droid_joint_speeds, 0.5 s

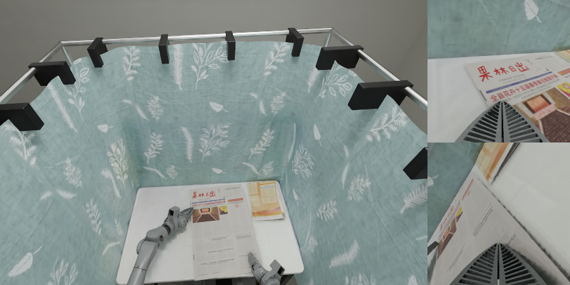R joints -132 -15 1 -148 72 -16 -25, 345 -148 20, 80 22 -56, -34 -60 -73, 0. L joints 66 39 10 -99 -41 36 -19, 636 170 17, 70 -52 -49, -49 -85 20, 0. Camera -44 45 1291, 70 -3 -71, -6 -100 -2

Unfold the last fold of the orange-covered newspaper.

[-0.11, 0.01, -0.07, -0.02, -0.10, 0.06, 0.07, 1.00, -0.02, -0.03, 0.02, -0.01, 0.01, 0.02, 0.03, 1.00]
